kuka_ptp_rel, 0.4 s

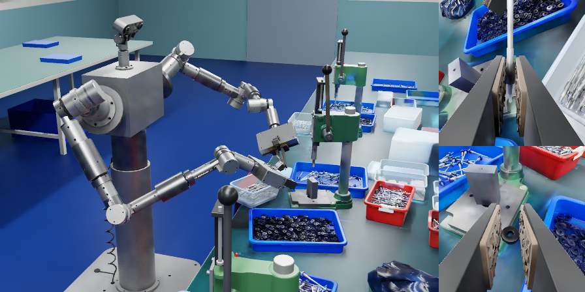R joints 127 -91 -96 -89 37 55 -9, 681 -80 124, 66 56 -50, 64 -77 0, 13. L joints 43 68 -44 -96 -60 33 27, 624 61 134, 36 -76 -54, -91 -16 -39, 6. Torso joints 142. Base. Camera 958 -1722 863, -29 89 -34, 95 31 0

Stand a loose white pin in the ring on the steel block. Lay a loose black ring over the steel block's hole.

R: PTP_REL {A1 2.06, A2 -2.13, A3 -0.76, A4 1.06, A5 -2.84, A6 0.47, A7 1.73}
R: GRIP(9.8)
L: PTP_REL {A1 8.65, A2 5.32, A3 -4.23, A4 2.38, A5 7.38, A6 -13.10, A7 -2.18}
L: GRIP(2.4)
